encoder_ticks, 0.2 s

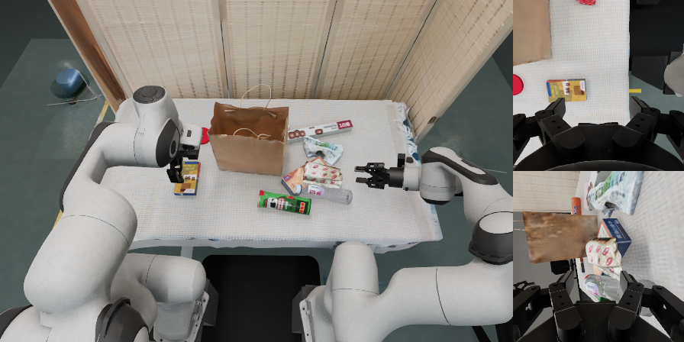R joints 86 -48 -124 -124 26 118 -84, 468 -370 124, 22 91 -36, -13 -34 -93, 62. L joints 0 -42 0 -153 -1 112 44, 333 250 319, 2 -1 -100, -100 -2 -2, 85. Camera -122 -13 1114, 50 3 -86, 8 -100 0
3032,1506,641,634,2341,3392,1092,62,2050,1574,2050,313,2042,3324,2551,85

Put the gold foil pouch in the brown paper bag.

3055,1444,627,696,2292,3348,1088,62,2050,1574,2050,313,2042,3324,2551,85
